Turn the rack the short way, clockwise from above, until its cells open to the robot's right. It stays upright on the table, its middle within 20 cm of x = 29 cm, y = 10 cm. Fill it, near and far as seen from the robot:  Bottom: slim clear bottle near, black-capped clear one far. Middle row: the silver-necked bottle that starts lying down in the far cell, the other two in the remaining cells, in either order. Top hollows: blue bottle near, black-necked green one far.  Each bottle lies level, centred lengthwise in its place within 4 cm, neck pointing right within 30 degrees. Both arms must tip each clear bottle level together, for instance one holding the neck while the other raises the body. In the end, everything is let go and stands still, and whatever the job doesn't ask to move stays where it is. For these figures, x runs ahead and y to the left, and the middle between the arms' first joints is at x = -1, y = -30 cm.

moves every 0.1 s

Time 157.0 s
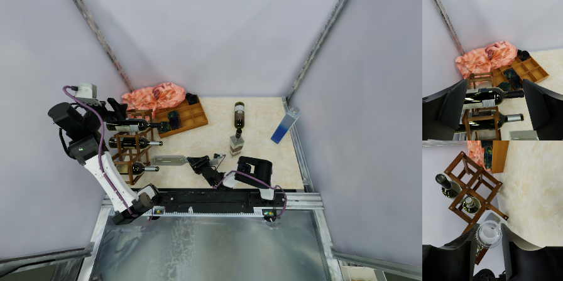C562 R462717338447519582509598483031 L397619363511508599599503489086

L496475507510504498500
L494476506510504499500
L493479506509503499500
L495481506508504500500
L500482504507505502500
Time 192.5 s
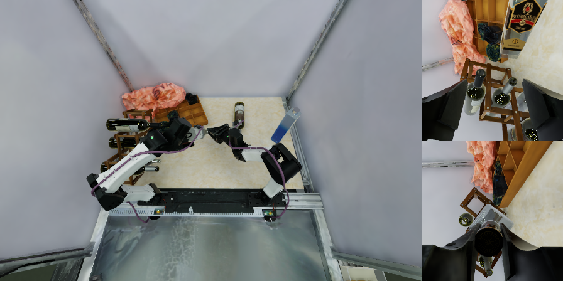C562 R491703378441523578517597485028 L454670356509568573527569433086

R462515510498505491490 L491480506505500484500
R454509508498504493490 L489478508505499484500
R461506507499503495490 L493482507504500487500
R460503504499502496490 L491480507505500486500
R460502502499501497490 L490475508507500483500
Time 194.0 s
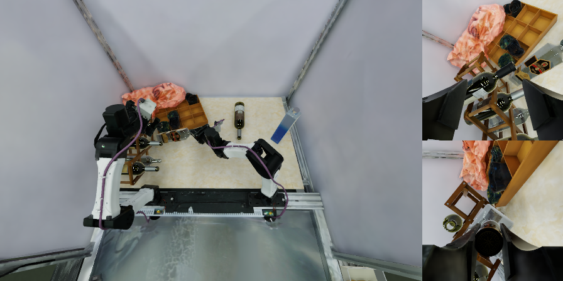C562 R466706378445531578529594482028 L422643363521539590581544462086

R494499502 L483446508518500474500
R496497500 L482444507518500475500
R497495500 L482443507518500476500
R498494501 L493454507515503483500
R499495501 L491457508514503483500
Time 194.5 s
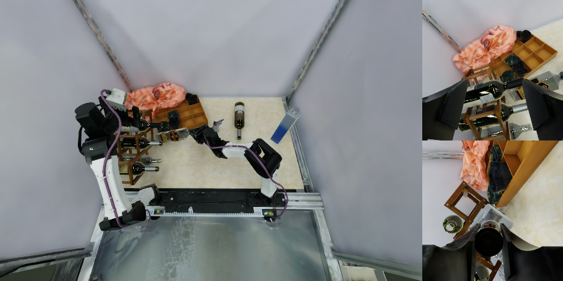C562 R464706378445531578528594482028 L409630364518520596594525477086

R500497500 L487459507513503483500
L486462506512502486500
L483461505512500488500
L487464504511502489500
L484464502511501490500
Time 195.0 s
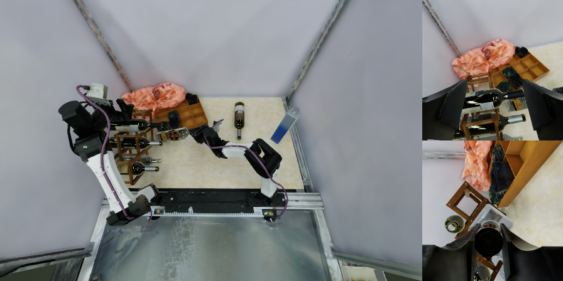C562 R464706378445530578527595483028 L400622366515510598598508484087

L488470502509501493500
L492475502508502495500
R501502499 L495476502507503497500
L491476501507501497500
L490478501507501498500
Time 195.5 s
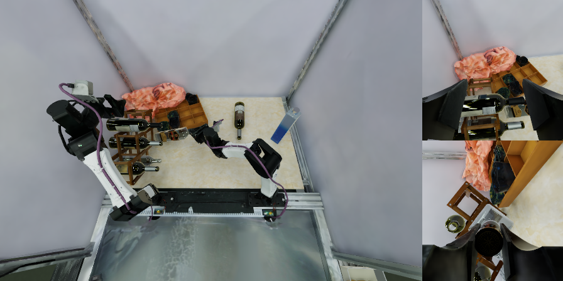C562 R464705378445529578526595483028 L395618366512505599599501488087

L492480501506501498500
R501502499 L493481501506501499500
L493482501505501500500
L493483501505501501500
L494484500505501501500
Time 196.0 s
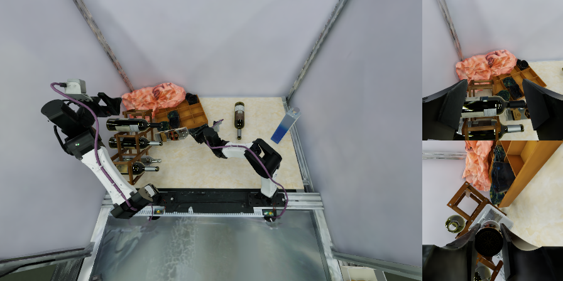C562 R464705378445529578526595483028 L391616366509502600599496491087

L496485500505502502500
L499486500505502502500
L500487501504503503500
L500488501504503503500
L500488501503503503500
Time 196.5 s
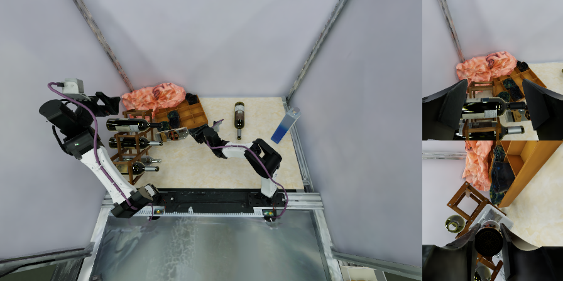C562 R464706378445530578526595483028 L390615367510501600599496490087

L500489500503502503500
L501491500503501502500
L501496499
hold
hold
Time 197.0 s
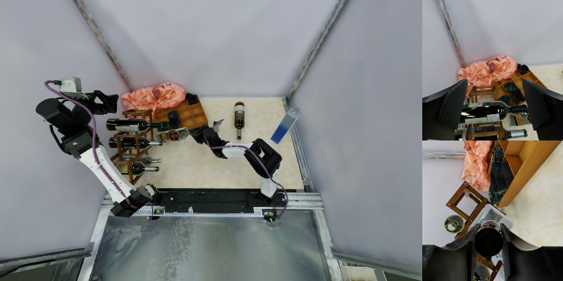C562 R464706378445530578527595483028 L390612367512497599599499488087

L500502499
L500503499
L500503499
L500503499
L500503500
L499504500
L498504501
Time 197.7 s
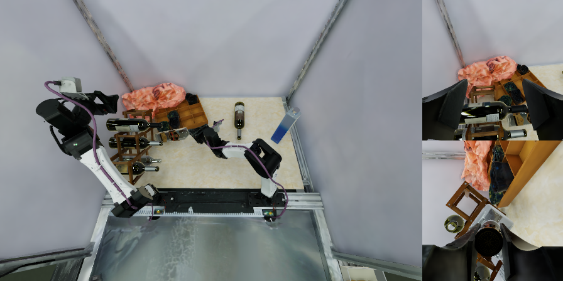C562 R464706378445530578527595483028 L391612366512497599599499488087

L498504501
L499502501
L499502501
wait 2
R494501501
R488503502
R483505503500498500490
R478506505
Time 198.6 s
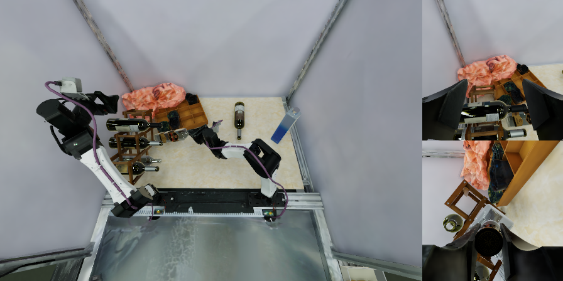C562 R463707378445530578527595483028 L391612366512497599599499488087

R477504507
R479500508
R482494510501499502490
R485491512502500503490
R487491513502500503490
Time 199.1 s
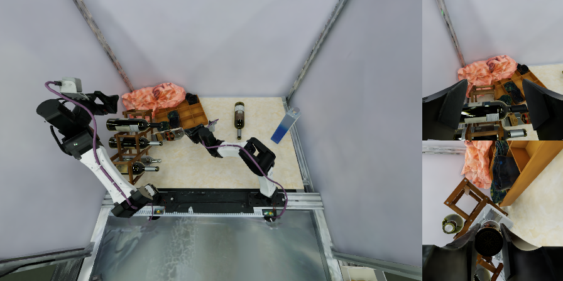C562 R457707379443529577526595484028 L390612366511497599599499489087

R488492511
R487492507501499502490
R486491504
R485491501501498502490
R483493498501498502490
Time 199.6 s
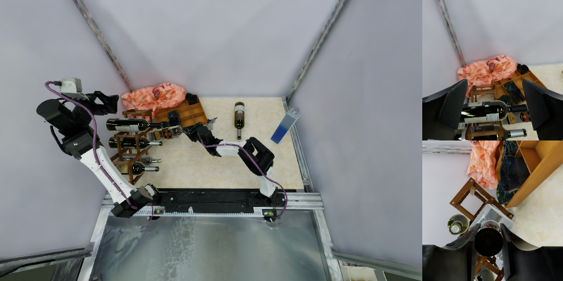C562 R454703380442526577524596486028 L390612366511497599599499489087

R482495499
R482496502501499502490
R485497505
R486498504
R487499504500499502490
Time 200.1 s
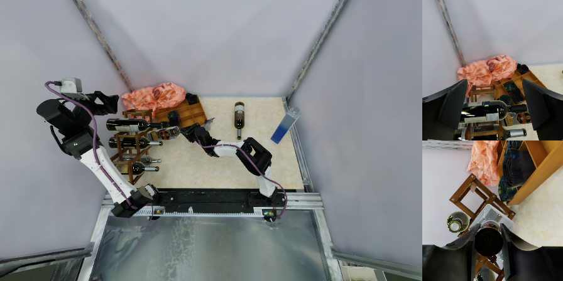C562 R451704379441525576524596487028 L390612366511498599599499489087

R486500504
R486501504
R488499504
R490498503500500503490
R491495504501500503490
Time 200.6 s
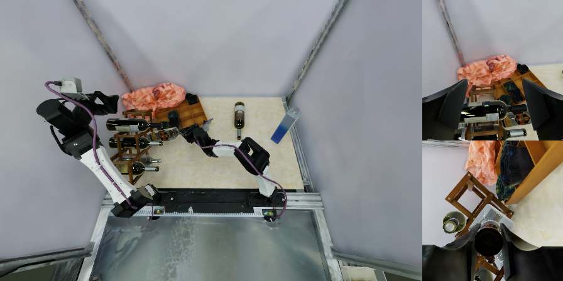C562 R449706379440526576525596487028 L390612366511498599599499489087

R492493505501500504490
R492493505501500504490
R492493505501500504490
R493493504501500503490
R495494503500500503490
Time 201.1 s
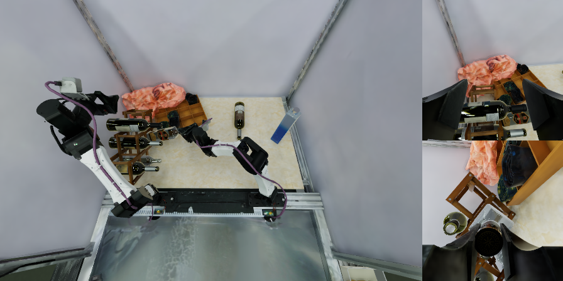C562 R448705380440525576524596487028 L390612366511498599599499489087

R497494501
R499496500
hold
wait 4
R495502500500501505490
R490506500499501508490
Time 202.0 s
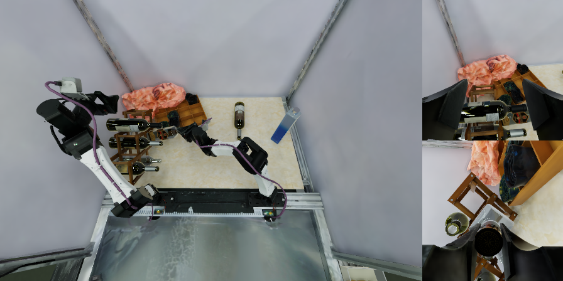C562 R447705380440524576522597487028 L390612366511498599599499489087

R485510500499501512490
R482510500500501515490
R480513500500502514490
R479515500500502512490
R474507500501502508490
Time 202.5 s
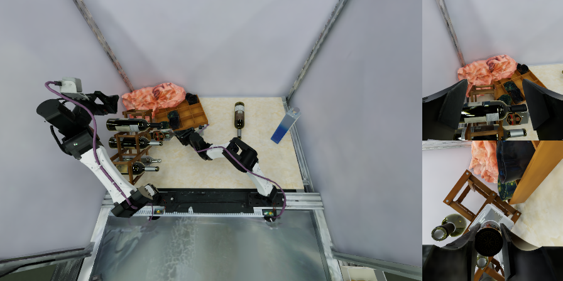C562 R439714380438518576508598483028 L390612366511498599599499489087

R470501500502501506490
R473496502502501503490
R477494502502501502490
R481494501
R482494501
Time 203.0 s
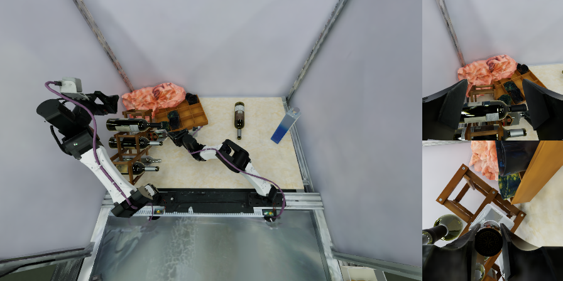C562 R430716380437516576505599484029 L390612366511498599599499489087

R479491501502501502490
R477488501502501504490
R474497501502501506490
R475505500502501508490
R481504500502501507490
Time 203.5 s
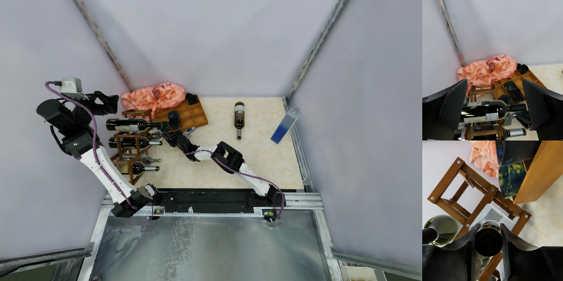C562 R420718380436512576500599484029 L390612366511498599599499489087

R486508500502501505490
R490510501501502503490
R491510503502502502490
R493512504501502501490
R496513503
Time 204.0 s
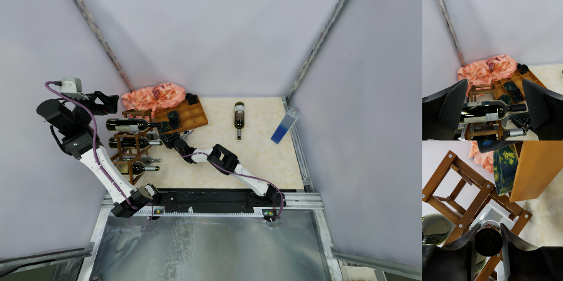C562 R414722380435509576495599484029 L390612366511498599599499489087

R498511503
R497507503502502499490
R495504502502502500490
R493502502502502500490
R493503501
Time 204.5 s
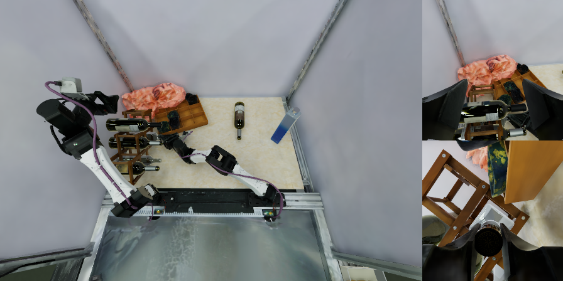C562 R412724380435507576493599484029 L390612366511498599599499489087

R495503501
R498505502
R501506503501502497490
R503508503501502497490
R503508504501503497490
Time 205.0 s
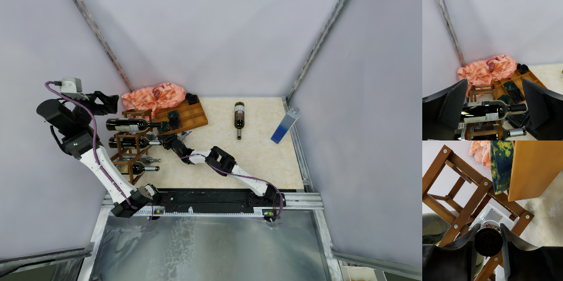C562 R410723380435506576491598485029 L390612366511498599599499489087

R503508504501502497490
R503507503501502497490
R502504502501502497490
R501501502
hold
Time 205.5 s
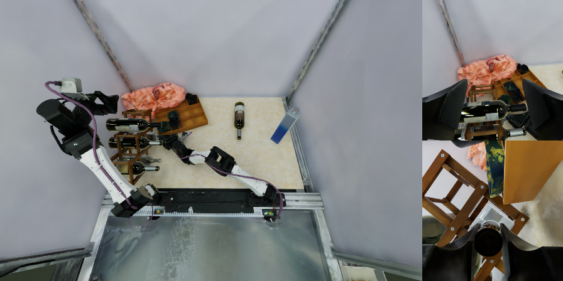C562 R411725380437507577493599485029 L390612366511498599599499489087

hold
hold
hold
hold
hold
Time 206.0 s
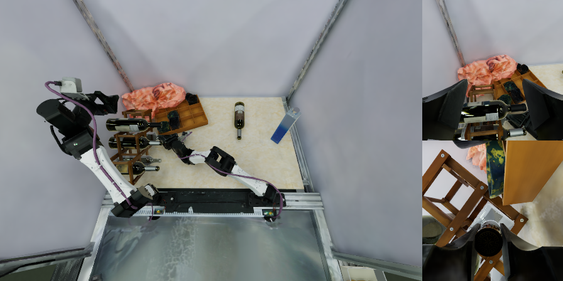C562 R411725381437507577494599486029 L390612366511498599599499489087

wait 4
R500498500
R500498500
R500502499
R500506499
R500506499500499501538
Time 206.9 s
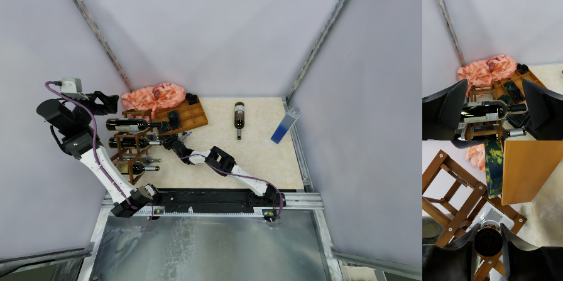C562 R411726381437507577494599486029 L390612366511498599599499489087

R500506500500499501538
R500506500500499501536
R502524498498499494500
R503539498496499489500
R503544498496499486500
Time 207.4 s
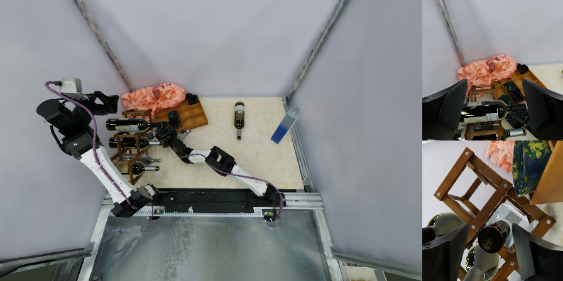C562 R410716381437496578481598490066 L390612366511498599599499489087

R502544498496499486500
R502544498496499486500
R502541498496499487500
R502530498498499491500
R501516499500500496500
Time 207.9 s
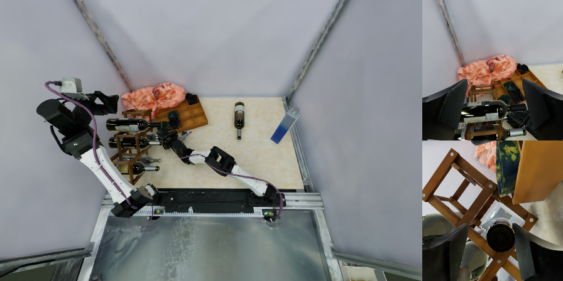C562 R411722381436502577488599487066 L390612366511498599599499489087

R509507497
R517505495501500500500
R528505491
R534489490
R537495489499501497500
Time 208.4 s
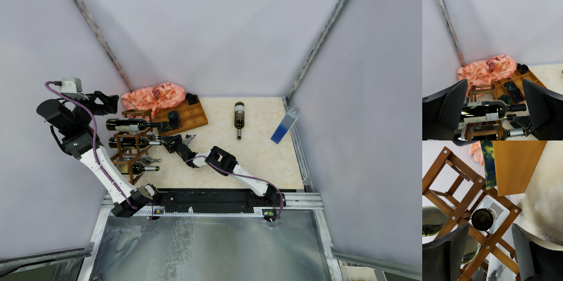C562 R418727375435504576491599487065 L390612366511498599599499489087

R538502492498502494500
R530503497498502494500
R535501502497504490500
R540499503495505485500
R540498504495505484500
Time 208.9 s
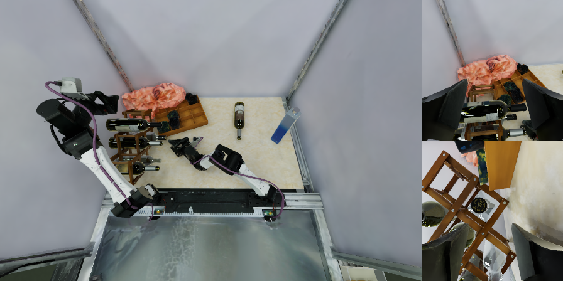C562 R431729370436514575501599483065 L390612366511498599599499489087

R542491507495506484500
R543486507497506484500
R549485505496506482500
R537486506498505486500
R537484507498505487507
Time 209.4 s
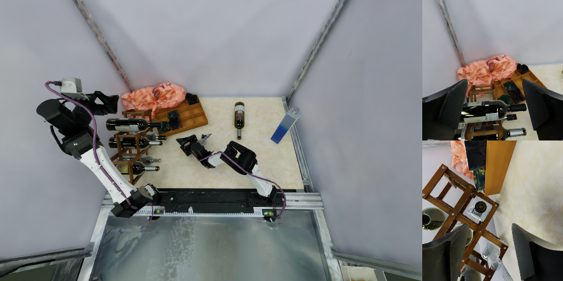C562 R445724370441527576516596478066 L390612366511498599599499489087

R540488506498505485507
R551494503496506481505
R541492505498505485500
R541487506498506486500
R543489505498506485500
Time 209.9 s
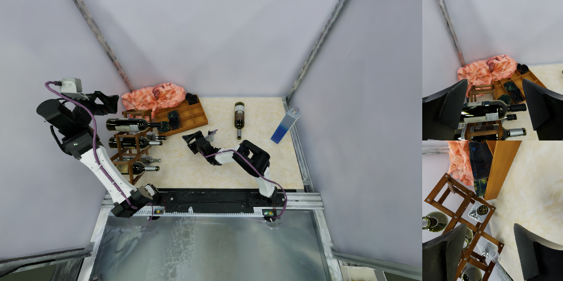C562 R457719370447536577527593475072 L390612366511498599599499489087

R552493503496506481500
R543493504498506485500
R544490505498506485507
R547493503498506484507
R555496501496506481505
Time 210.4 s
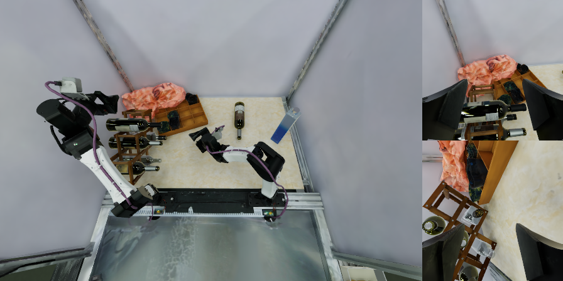C562 R470714370455545577538588471078 L390612366511498599599499489087

R546496503497506484500
R546492503498505484500
R547495501497505483500
R554494501497505481500
R545494501498505485500
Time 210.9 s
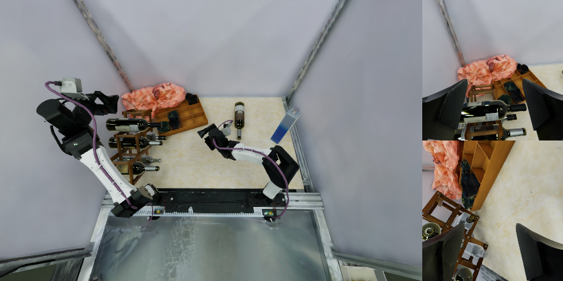C562 R484708371464552578548582468078 L390612366511498599599499489087

R545492500498505485506
R547494499497505484506
R554492500496506482500
R559484502497506482500
R558479502498506482500
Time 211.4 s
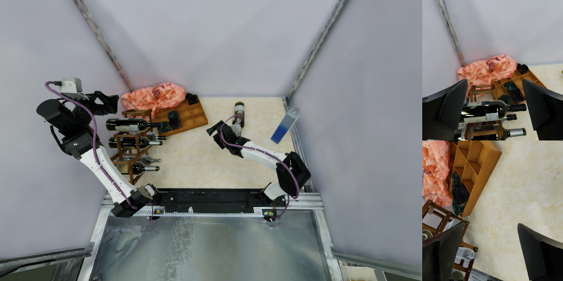C562 R499703371473558577557574464084 L390612366511498599599499489087

R555478502499505482500
R555479501498505482500
R557481501498505481500
R557481500497505481500
R557480500497505481500
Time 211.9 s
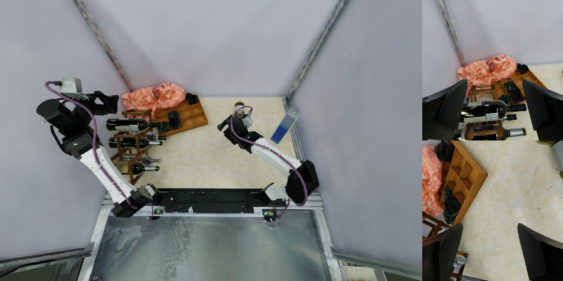C562 R516695372485562577566564461084 L390612366511498599599499489087

R557479499497505482500
R557479498497505482500
R558480497497506482500
R557479497497505482500
R556479497497505482500
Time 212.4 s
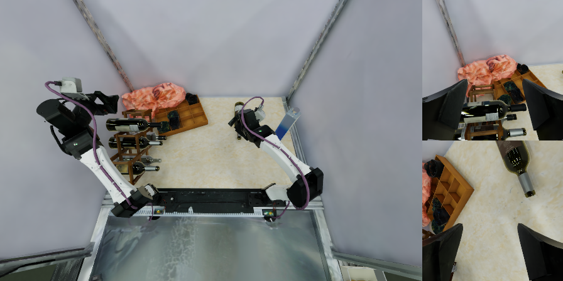C562 R532687374498565576573553457084 L390612366511498599599498489087

R557479497497505481500
R557479496497505481500
R557479496497505482500
R557478496497505482500
R558478496497505482500
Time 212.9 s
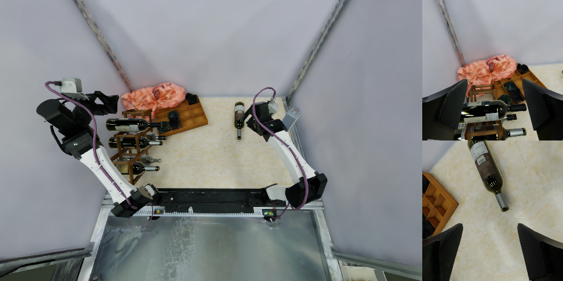C562 R550680375511566574578540452084 L390612366511498599599498489087

R556477496497505482500
R556479497496505482500
R556480497496506482500
R555483498495506483500
R555487499494506483500
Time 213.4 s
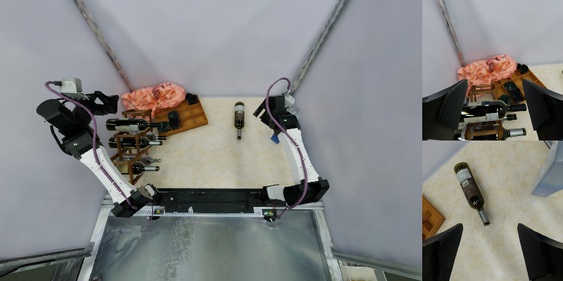C562 R568670377525562574581529449084 L390612366511498599599498489087

R554489501493506483500
R554490501492506483500
R554489502493506484500
R553489501493507485500
R549491500494507486500
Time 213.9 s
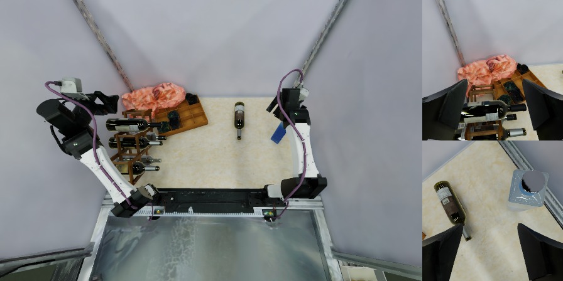C562 R585665379538560570581516443084 L390612366511498599599498489087

R535495499494505489500
R530497498494504491500
R527496499495505492500
R528495499496505493500
R526496498496505493500
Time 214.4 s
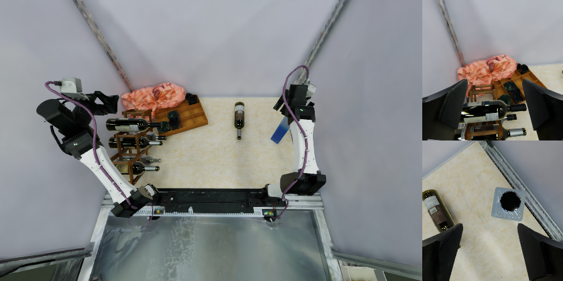C562 R594663380544559568580509441084 L390612366511498599599498489087

R523498498496505494500
R518498498496505495500
R517498499497505495500
R518498498497505496500
R520498497497506496500
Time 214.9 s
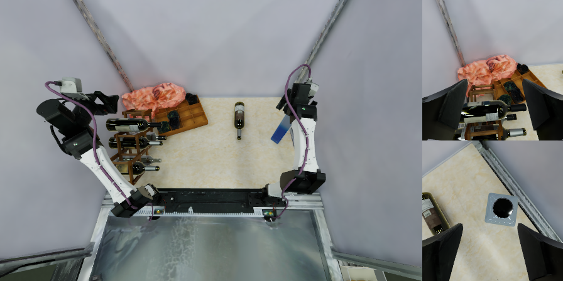C562 R598663381546559566579506439084 L390612366511498599599498489087

R520497498497506496500
R516497498497505496500
R513499497497504496500
R511499496497504497500
R511500496498504497500
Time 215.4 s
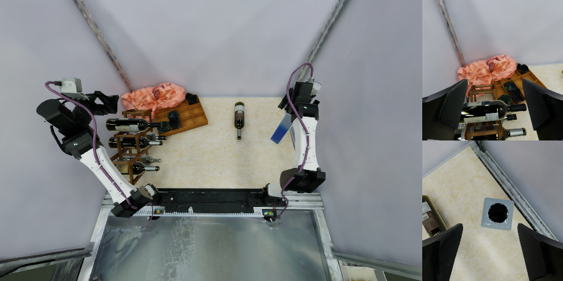C562 R600662381548558566579505439084 L390612366511498599599498489087

R511499496498505497500
R510500496498504497500
R509500496498504497500
R506500497498503498500
R504500498
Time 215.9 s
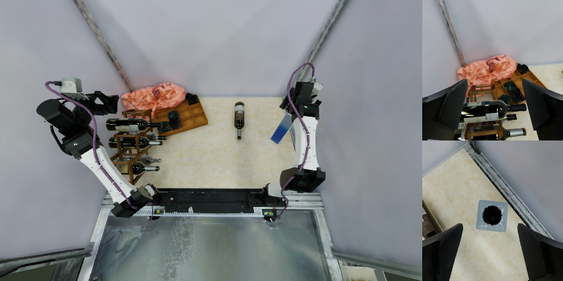C562 R602662380551558563577502436084 L390612366511498599599498489087

R501501498
R500501498
R499502499
hold
hold
